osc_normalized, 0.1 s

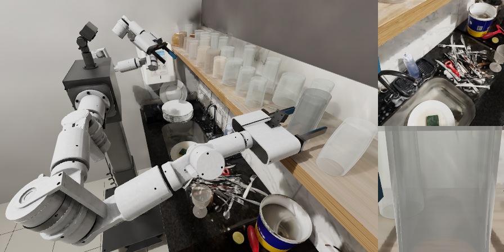R 608 -657 808, 99 1 11, 1 -100 0, 93. L 387 39 804, 57 -64 -52, -75 -66 0, 94. Camera 180 -932 1083, 25 76 -60, 95 -31 0

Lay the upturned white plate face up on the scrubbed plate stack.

[0.000, 0.000, 0.000, 0.000, 0.000, 0.000, -1.00, 0.000, 0.000, 0.000, 0.000, 0.000, 0.000, -0.99]
